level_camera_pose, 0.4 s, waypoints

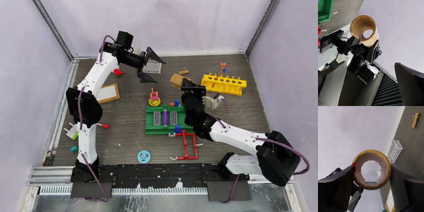R 102 708 508, 16 11 98, 17 98 -14, 60. L -22 661 554, 89 46 -3, 41 -76 50, 87. Camera 950, -3 87 50, 100 3 0
R525677377516511598517598486060 L495665388589546497541424550087

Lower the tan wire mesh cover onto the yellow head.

R520671377517504598505600495046 L495665388588547496542424550088
